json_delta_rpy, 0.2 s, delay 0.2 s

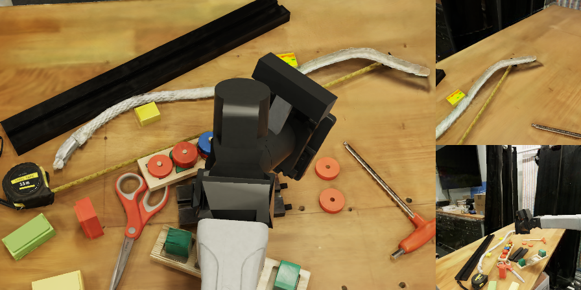R 590 -67 110, 77 -50 -39, -57 -82 -6, 48. Camera 150 -1 777, 52 5 -85, 9 -100 0

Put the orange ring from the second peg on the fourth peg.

{"arm": {"position": {"x": -4.9, "y": -14.4, "z": -17.5}, "rotation": {"roll": 0.2, "pitch": 2.1, "yaw": 1.6}, "grip": 0.66}}
